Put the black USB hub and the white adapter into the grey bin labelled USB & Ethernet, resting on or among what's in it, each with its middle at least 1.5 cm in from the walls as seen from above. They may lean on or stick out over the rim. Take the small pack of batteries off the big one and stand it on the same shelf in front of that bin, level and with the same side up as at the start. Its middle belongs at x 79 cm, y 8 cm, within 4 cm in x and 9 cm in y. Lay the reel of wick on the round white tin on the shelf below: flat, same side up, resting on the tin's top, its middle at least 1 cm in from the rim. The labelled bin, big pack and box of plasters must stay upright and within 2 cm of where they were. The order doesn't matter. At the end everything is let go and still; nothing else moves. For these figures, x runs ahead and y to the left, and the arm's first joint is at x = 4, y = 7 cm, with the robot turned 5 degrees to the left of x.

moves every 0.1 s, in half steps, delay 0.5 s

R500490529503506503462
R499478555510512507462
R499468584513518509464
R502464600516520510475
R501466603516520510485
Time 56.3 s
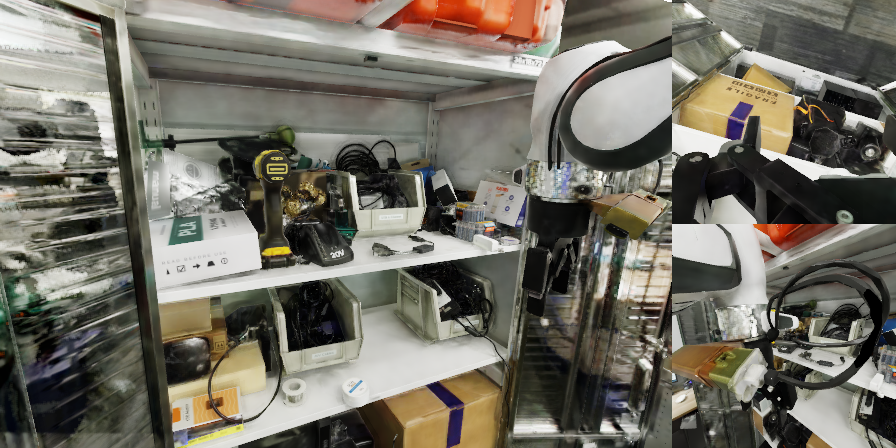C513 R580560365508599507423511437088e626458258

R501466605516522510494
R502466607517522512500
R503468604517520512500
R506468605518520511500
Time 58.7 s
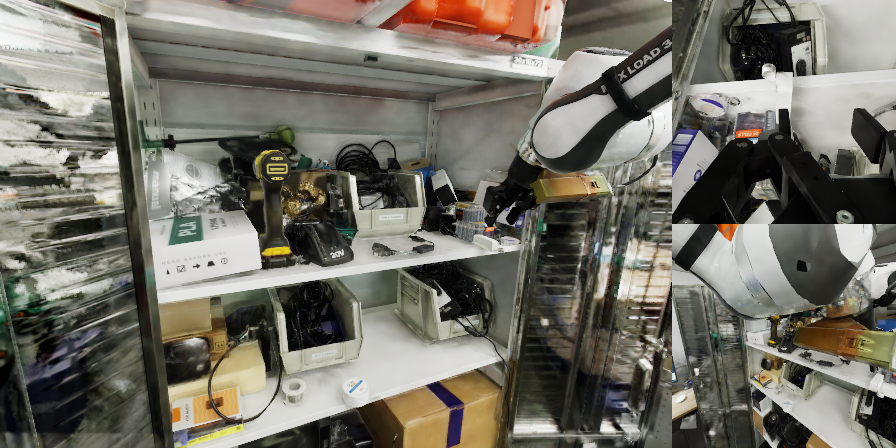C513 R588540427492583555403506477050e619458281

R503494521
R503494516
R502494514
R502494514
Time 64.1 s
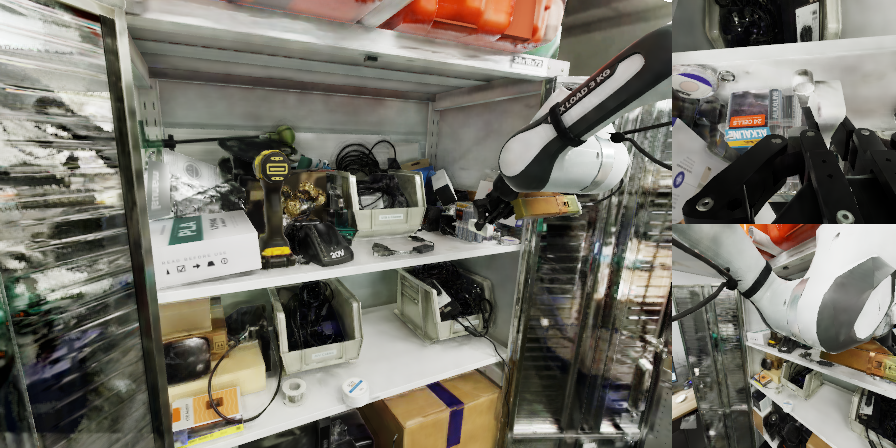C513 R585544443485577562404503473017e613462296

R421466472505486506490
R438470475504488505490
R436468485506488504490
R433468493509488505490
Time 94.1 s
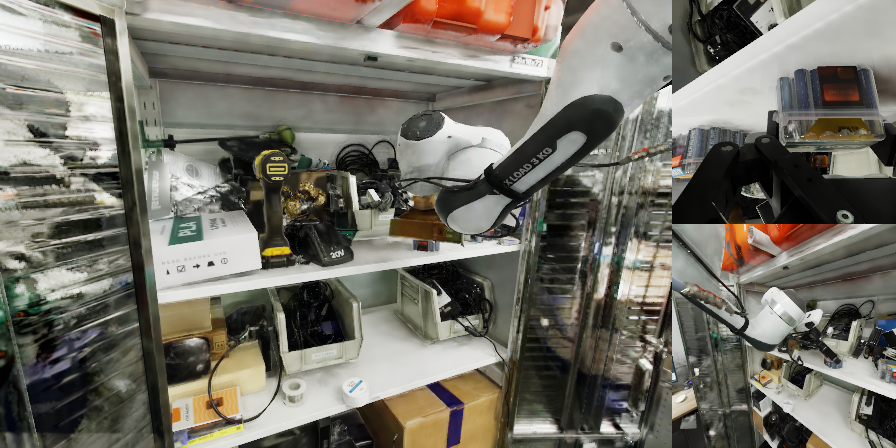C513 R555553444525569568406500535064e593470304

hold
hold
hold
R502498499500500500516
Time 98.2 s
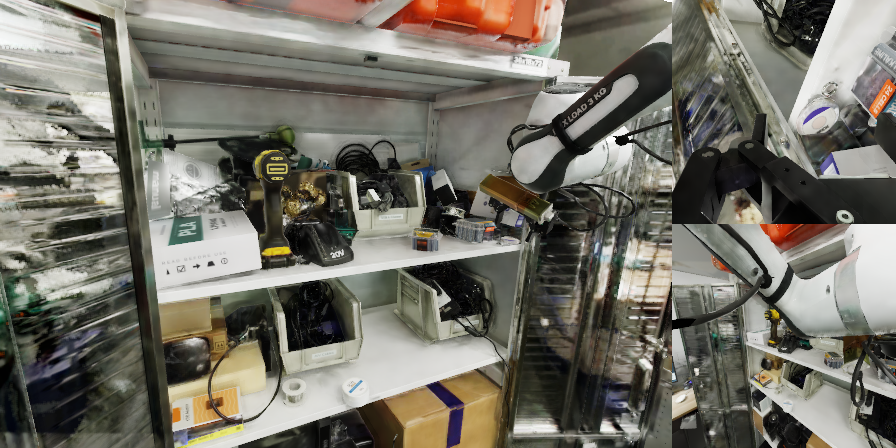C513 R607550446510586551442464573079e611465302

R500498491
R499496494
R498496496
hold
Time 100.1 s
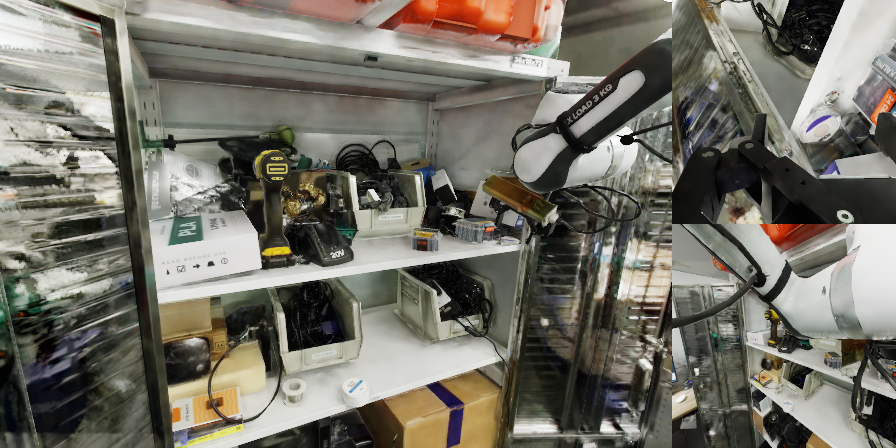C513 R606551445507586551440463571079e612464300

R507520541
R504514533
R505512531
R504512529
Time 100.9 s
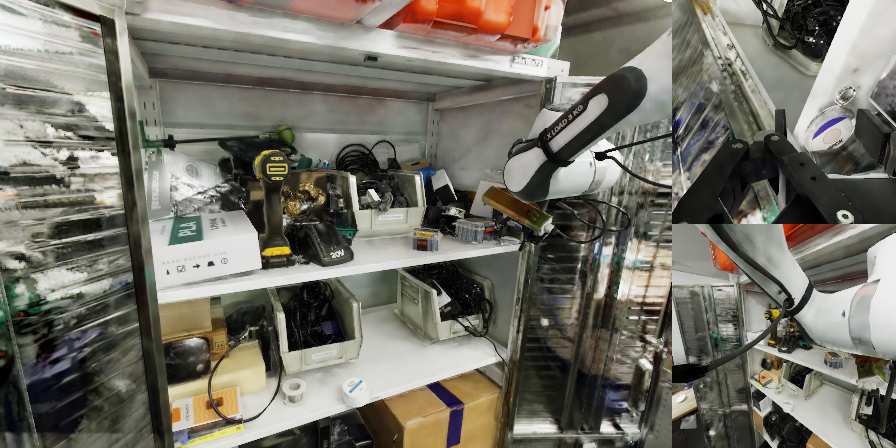C513 R610558452507586550441463572055e609469309

R500500520
R499498518
R498498516
R499498513
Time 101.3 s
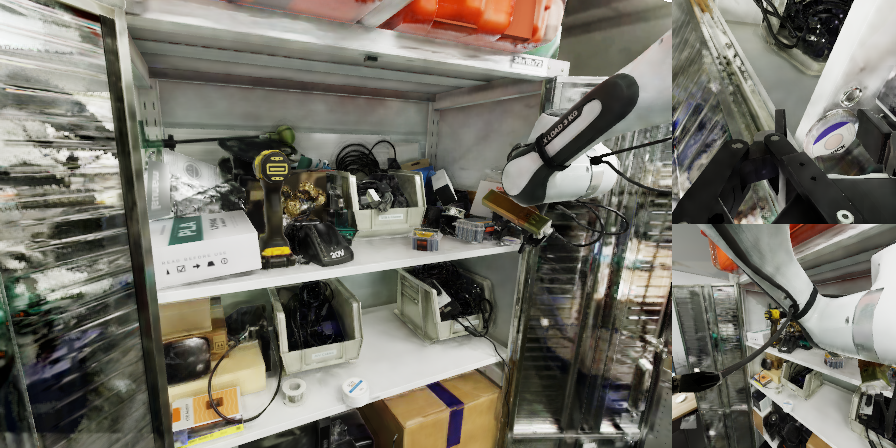C513 R611560454507586550441463572055e608470311

R500500511
R501500506
hold
hold
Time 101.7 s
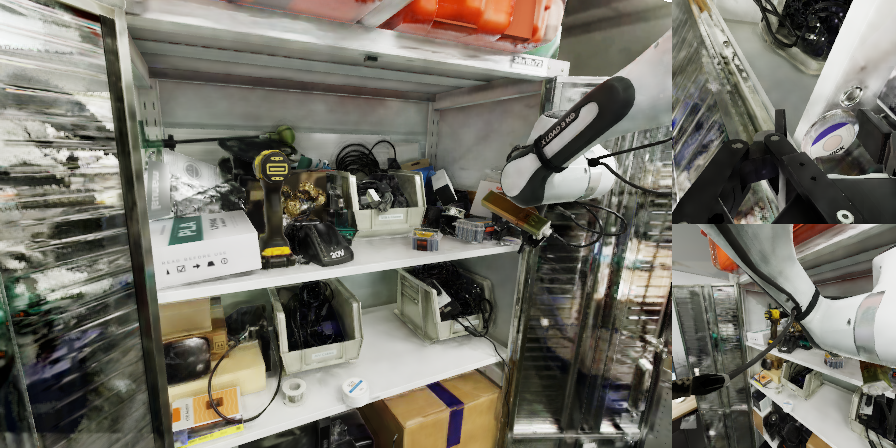C513 R611560454507586550441463572055e608470311

hold
hold
hold
hold
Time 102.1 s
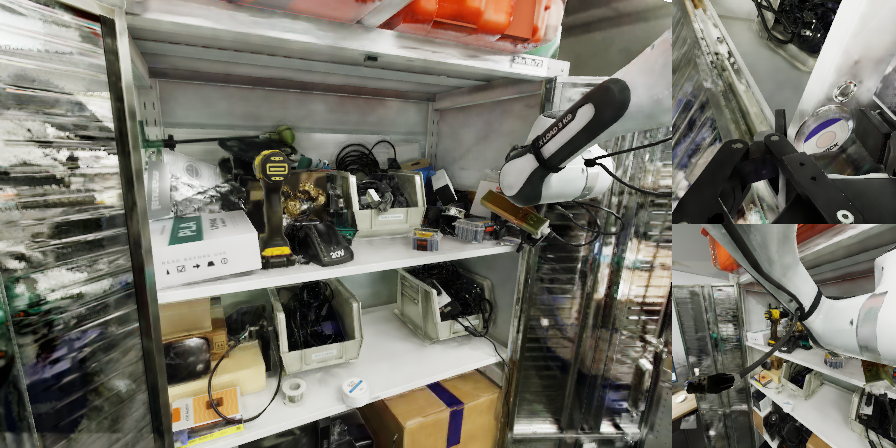C513 R612560456507586551441463571055e608471312

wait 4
R499502498498500501460
R499502498498500501460
R499502498500500500460
R500500500500500500460
R498500501500500500460
R498500501500500500460
R490484483500500500460
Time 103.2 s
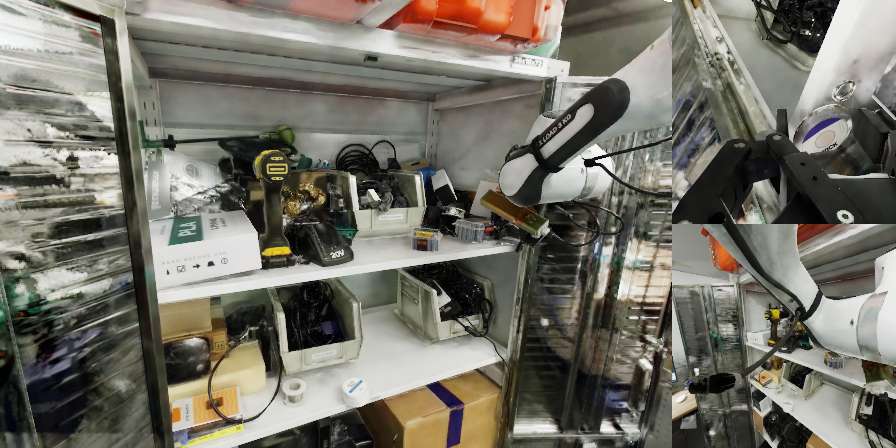C513 R612560456507586551441463571048e608471313

R481468467
R468466440
R456464412497500497490
R452470390494500496490
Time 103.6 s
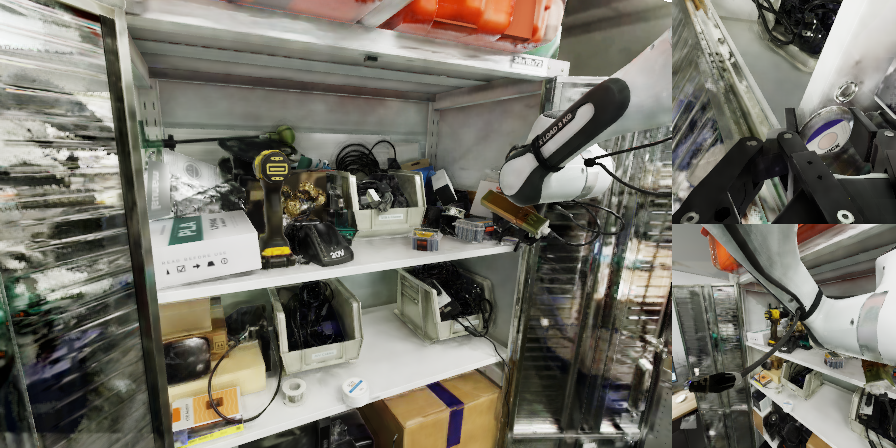C513 R612560456507586550441463572041e608471312

R470478399495502498490
R473488396487500495490
R472498394480500489490
R463502389476498485490
R470498408481500487490
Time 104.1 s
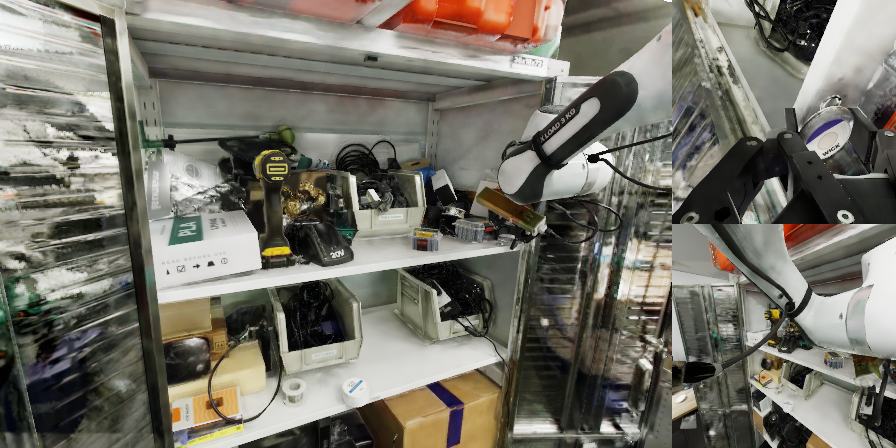C513 R607558452507586550439464571041e608469309

R466504415483498486490
R462512416484496485490
R453518411482494484490
R464512424488496488490
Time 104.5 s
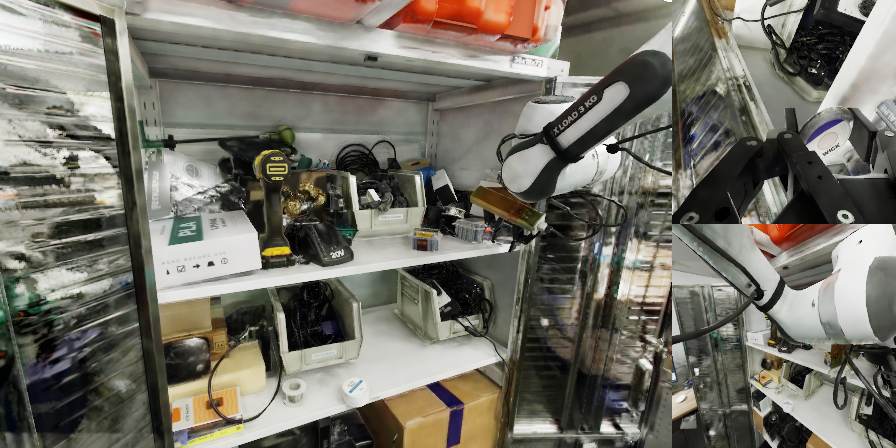C513 R600557441509589545437470571041e609465302

R463518433491494491490
R463526438496490491490
R455534435496488491490
R464528444499490492490
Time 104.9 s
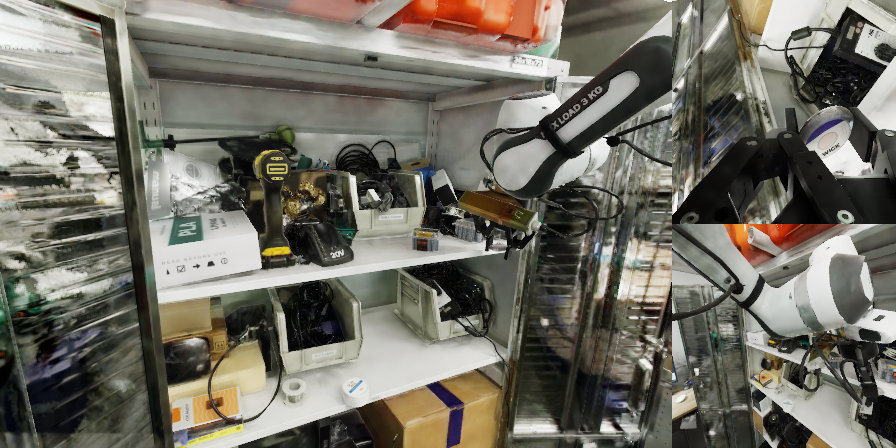C513 R592559431514592537432482571041e609463298

R460530450502488495490
R457536458505486496490
R449544460507484497490
R458538466505488498490
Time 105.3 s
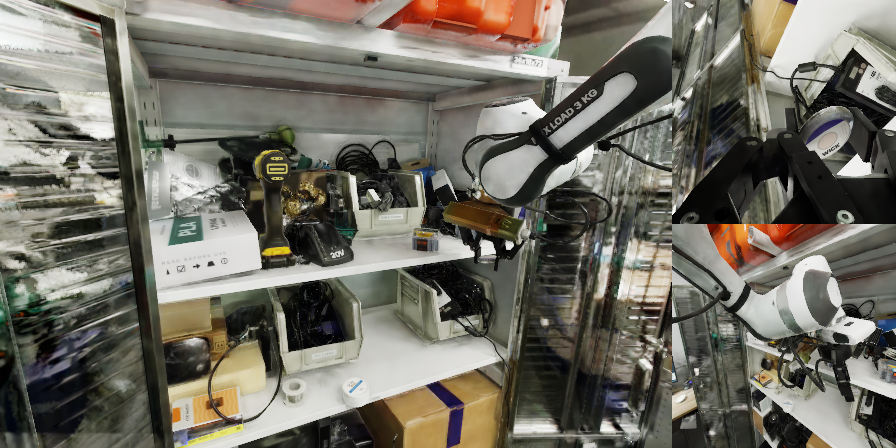C513 R583564424515593532427488568041e608463297

R456542465505486498490
R452544467507486497490
R445550466507484497490
R454542470505486498490
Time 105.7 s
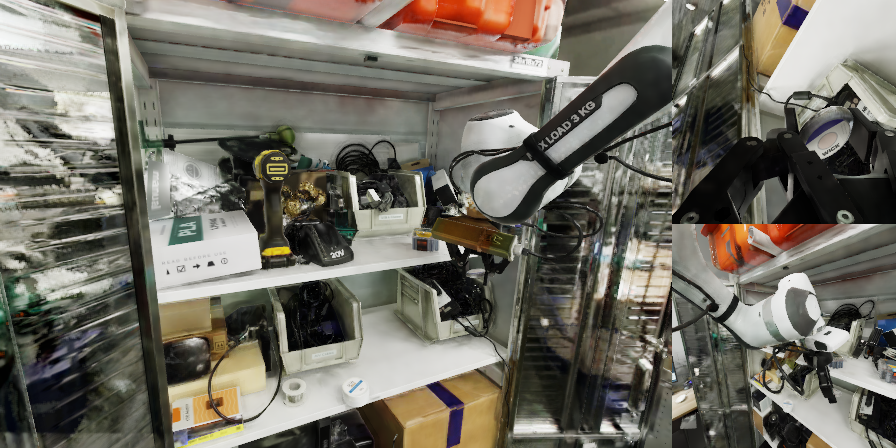C513 R575570418515593532422491562041e606463297

R452544471506486499490
R450544472508484499490
R443550466508482499490
R454540470505486498490
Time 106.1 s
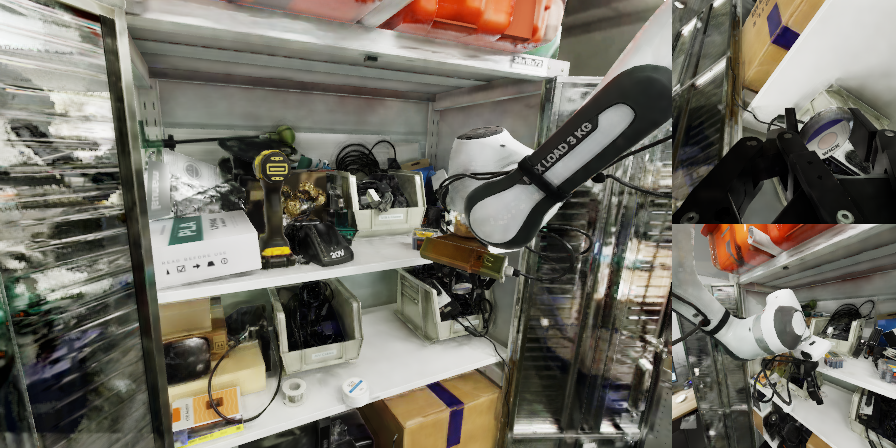C513 R566578414512593535417491554041e603464298

R451542469505486498490
R447542471506484499490
R441548467506482499490
R454540470506486499490
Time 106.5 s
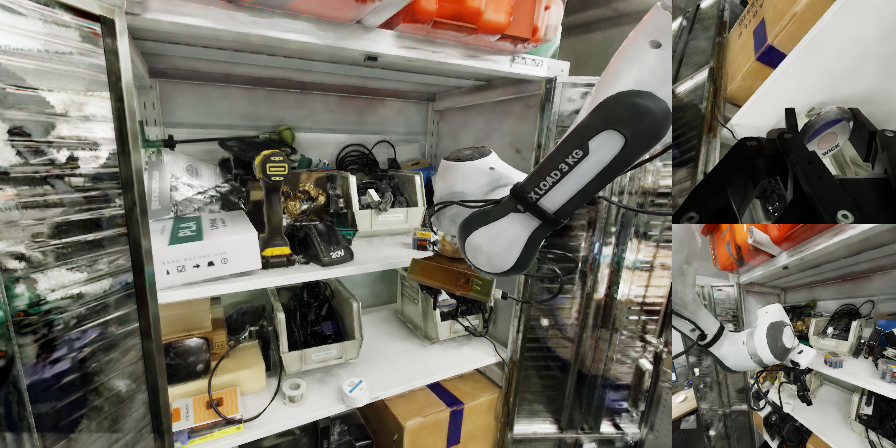C513 R557585411509592537412490546041e600466299

R451544474506488499490
R445546476506486499490
R437550478506484499490
R448540486505488498490
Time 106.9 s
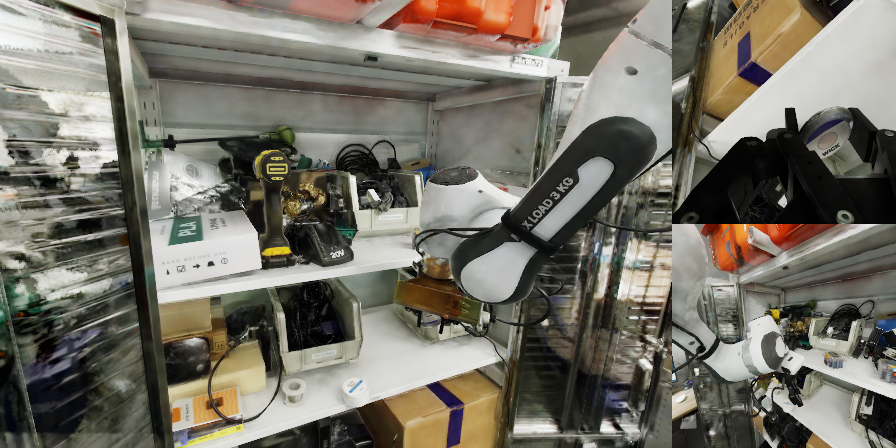C513 R550592407507592539408491539041e596468301

R445542499505490498490
R439544510506492499490
R430550516508492499490
R441540516506494499490
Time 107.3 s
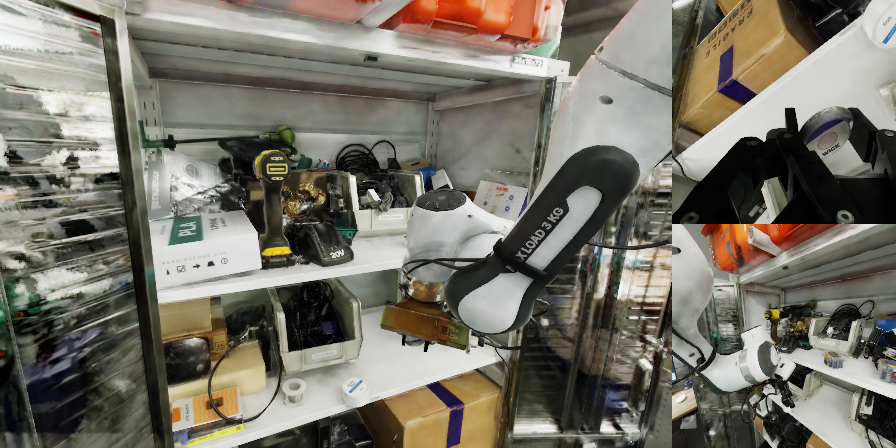C513 R540600402503592540405490530041e590471304

R442544526506496499490
R440544536506498499490
R437546544506500499490
R444540541
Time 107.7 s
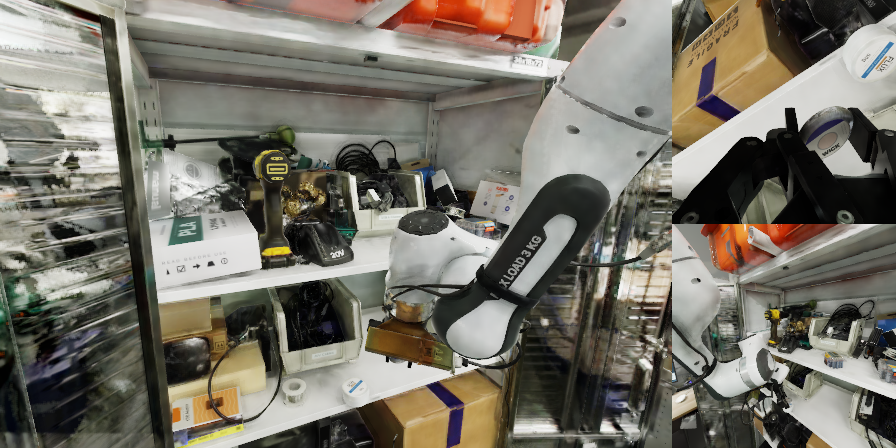C513 R531608401501591540403491524041e584476307

R452540539
R464536536
R471530533
R476524530
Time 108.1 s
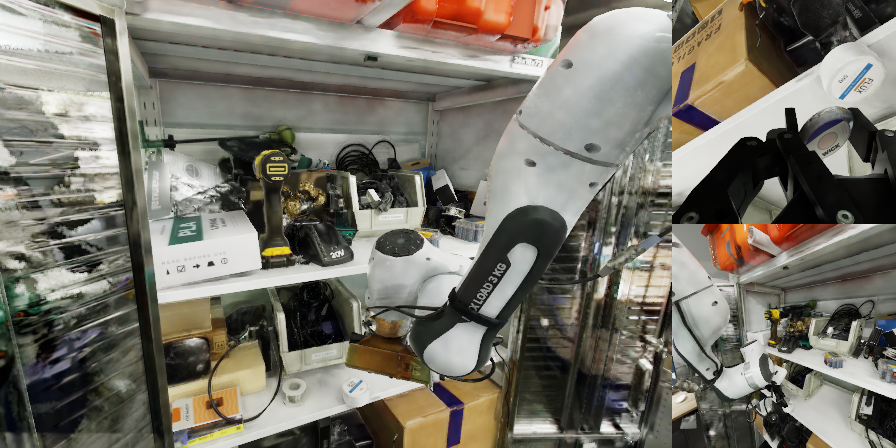C513 R523616403501591541403491521041e577483310

R481518526
R483512521
R486508517
R490506516
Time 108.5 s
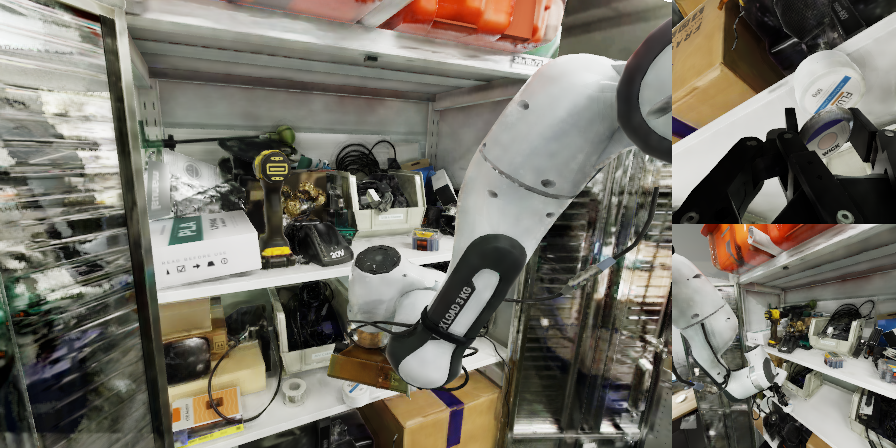C513 R516623407500591542402491520041e571490314

R491506515
R491506515
R495502513
R498498510
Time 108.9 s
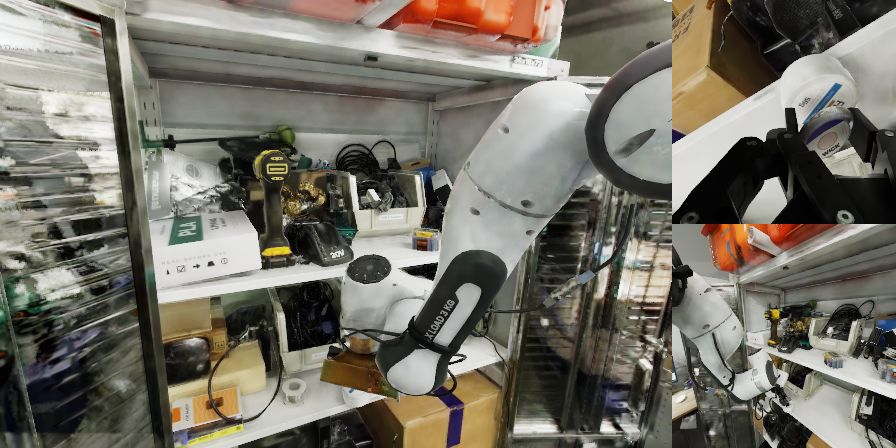C513 R513627410500590543403490520041e569495317

R501494506
R502492504
R503492503
R502492504
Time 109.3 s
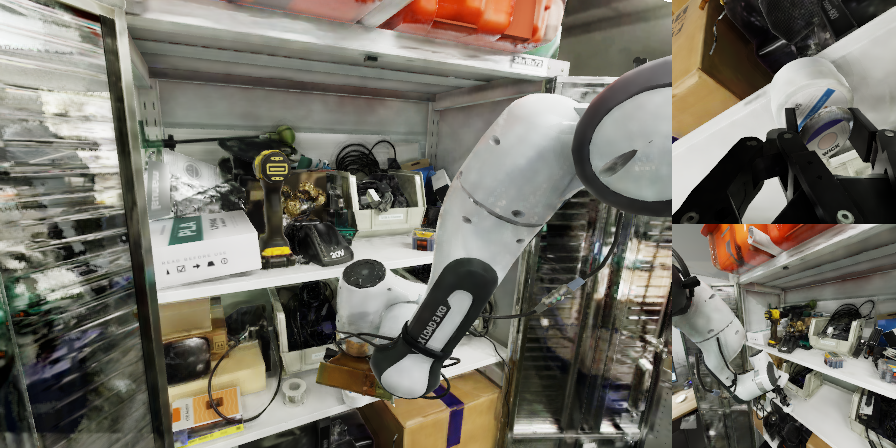C513 R511629412499590543403490520041e568498318

R501492502
R502494499
R501496497
R501496497
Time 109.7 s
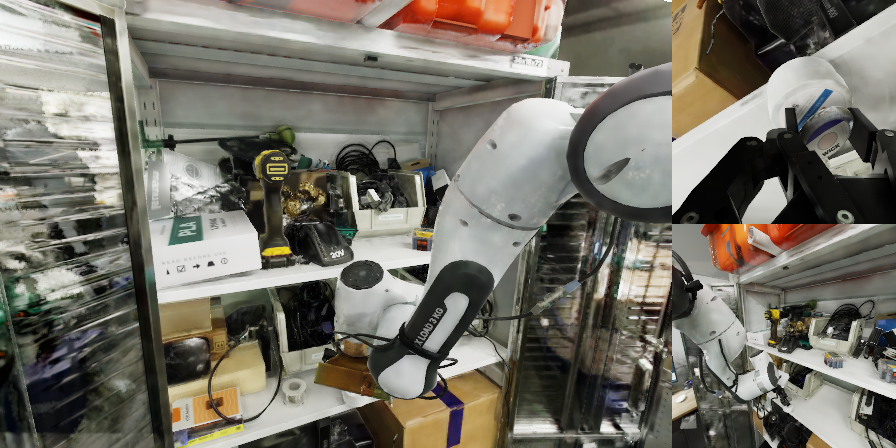C513 R511630413500590543403490521041e567499319

R501496497
R501496497
R501496497
R501496497
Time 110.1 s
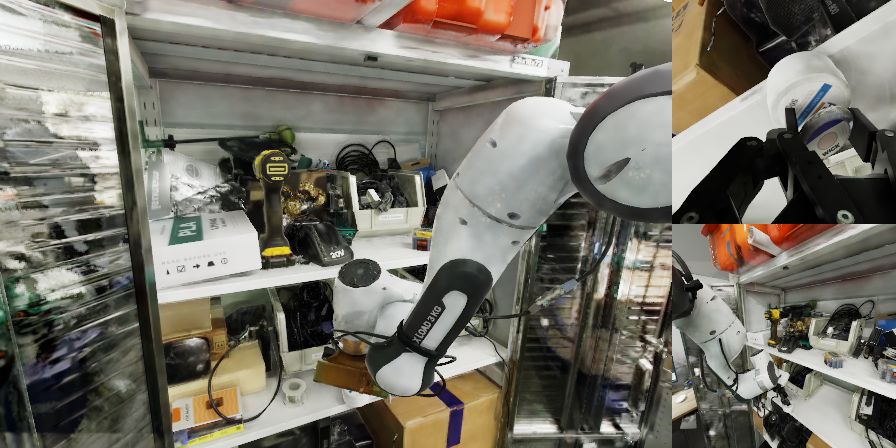C513 R511629413501590543403491521041e567499318

R501496497
R501496497
R503498497
R503498497
R503500497
R503500497
R503500497500500500521
R503500497500500500521
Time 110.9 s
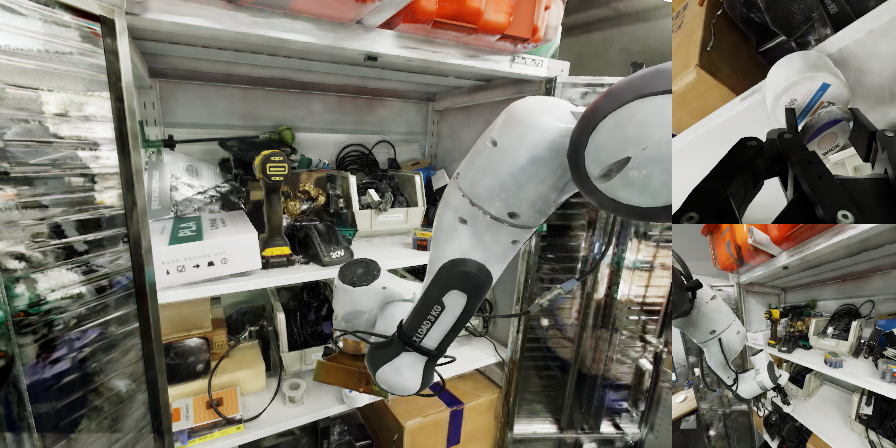C513 R511629413501590543403491522041e567499318

R503500497500498500521
R501500497500498500515
R504468480500498500506
R506436464
R519404436
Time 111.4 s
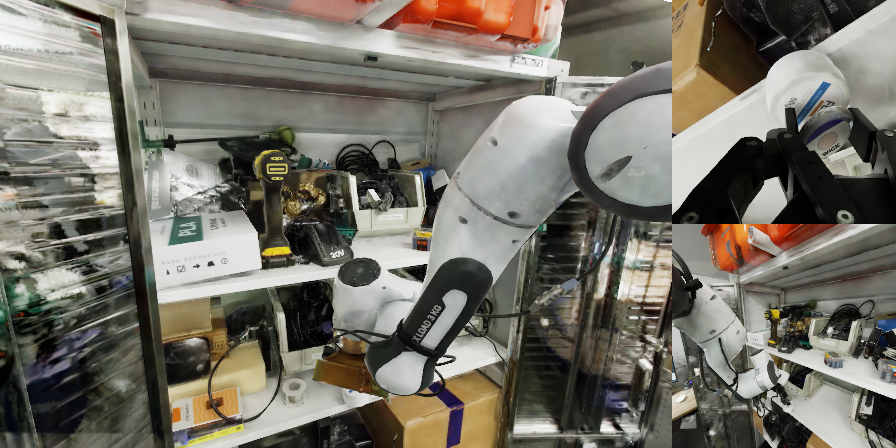C513 R511629413501590543403491522044e567499318

R536386414
R538412428
R534446449
R526476475
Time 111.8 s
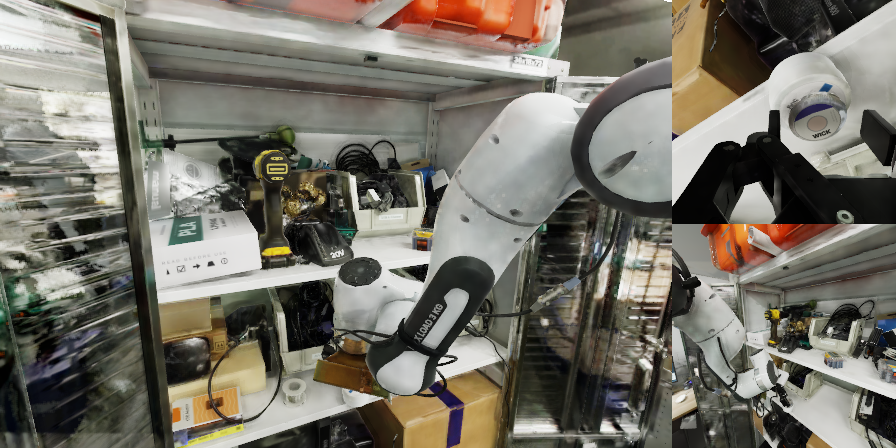C513 R511627412501590543403491522062e568497317

R517496494
R511502504
R504502509
R500500509
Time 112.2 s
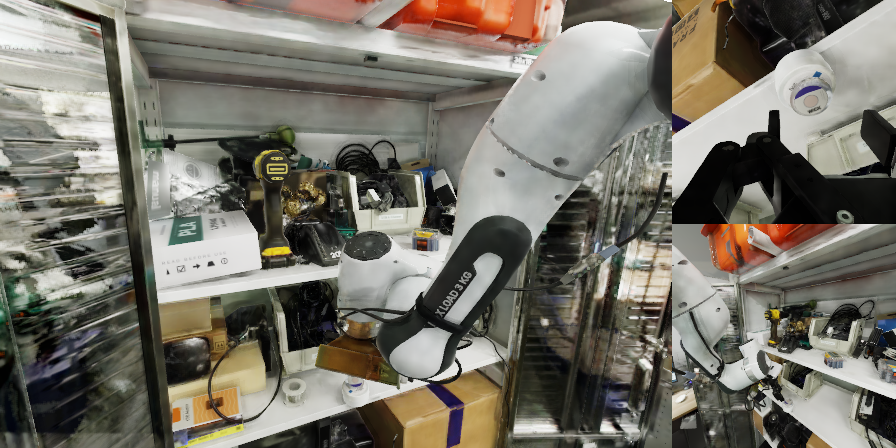C513 R512614402500590543403490521062e573485310

R497500508
R496500506
R494502505
R494502505
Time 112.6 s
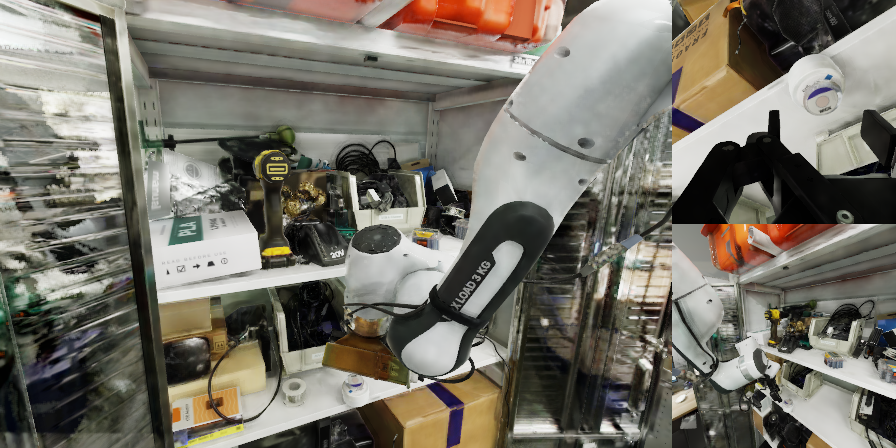C513 R515612399501591542403491521062e575482308

R495502504
R496502506
R496502506
R495502504
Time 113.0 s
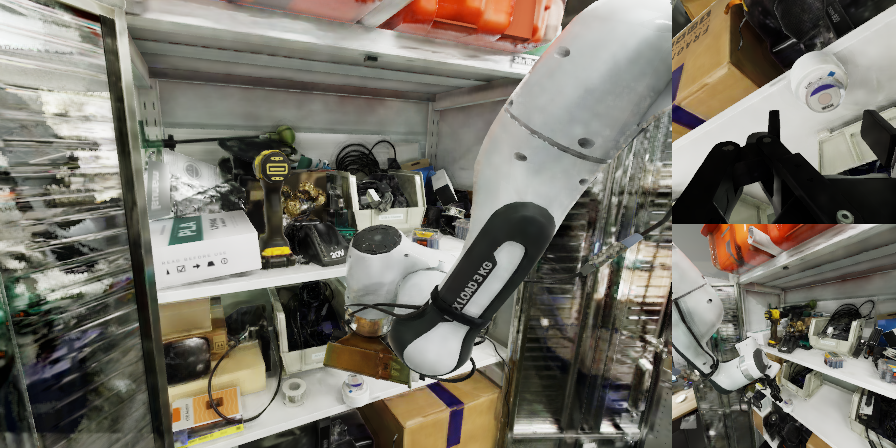C513 R515612400501590543403491521062e575482307

R495502504
R495502504
R497502503
hold
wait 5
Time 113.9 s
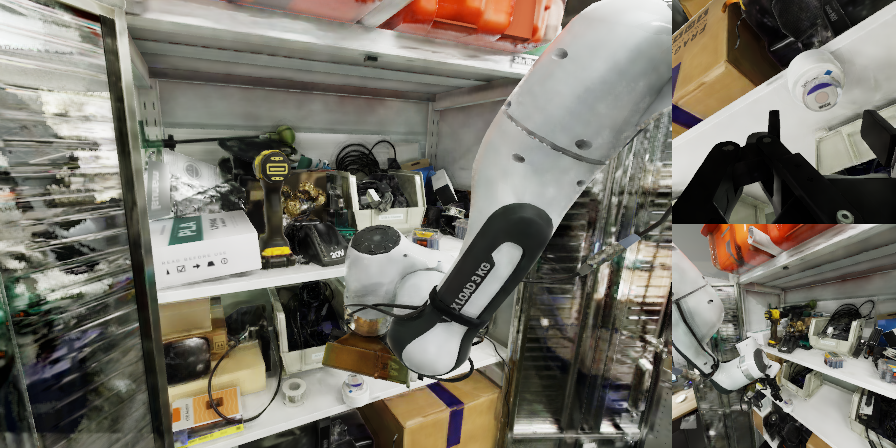C513 R515612400501590543403491521062e574482308

hold
hold
hold
hold
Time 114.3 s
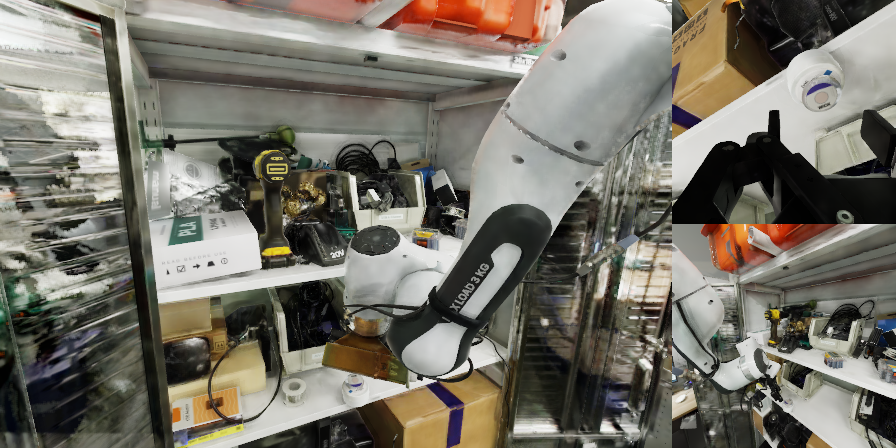C513 R515612401501590543403491521062e574482308

hold
hold
hold
hold
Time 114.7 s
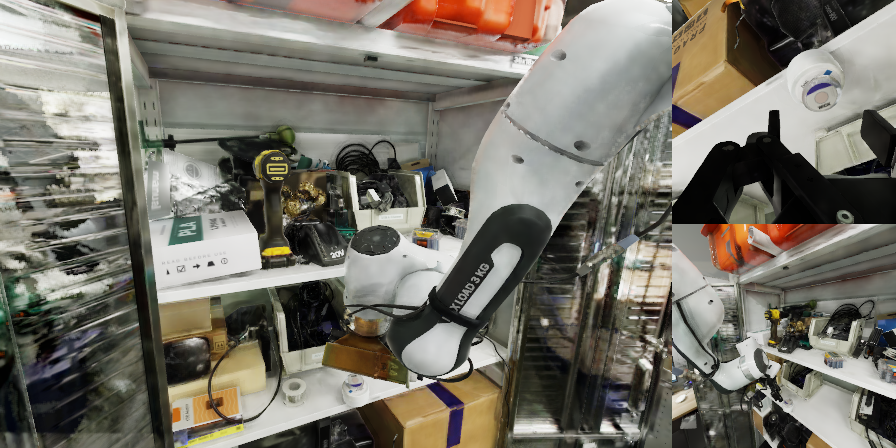C513 R515612401501590543403491521062e574482308

hold
hold
hold
hold
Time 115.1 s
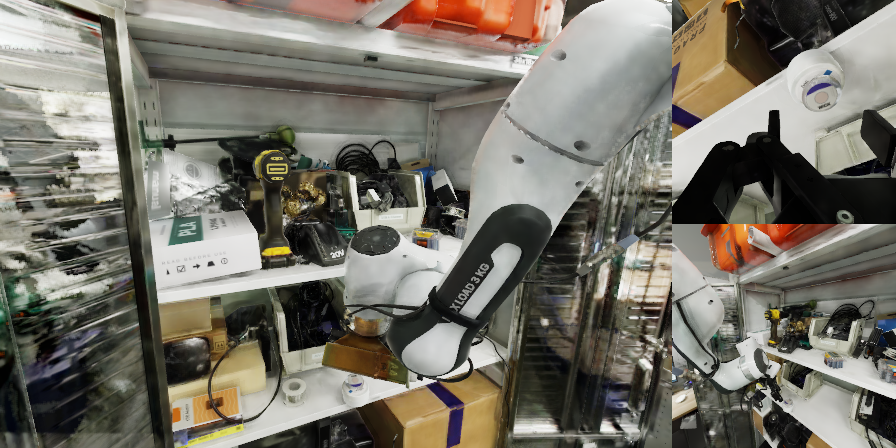C513 R515612401501590543403491521062e574482308

done
